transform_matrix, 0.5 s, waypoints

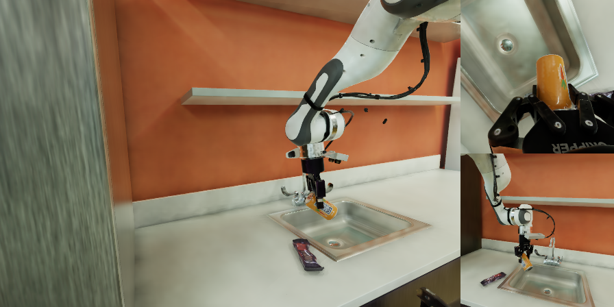R 544 -98 101, -13 -6 -99, -90 44 9, 57. Camera -54 463 398, 92 -36 -14, -37 -93 -3
matrix: -0.426 -0.896 -0.126 0.544 -0.898 0.436 -0.064 -0.098 0.113 0.086 -0.990 0.101; gripper: 0.057

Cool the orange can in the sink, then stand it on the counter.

matrix: -0.480 -0.841 -0.250 0.543 -0.780 0.539 -0.317 -0.191 0.401 0.043 -0.915 0.069; gripper: 0.016
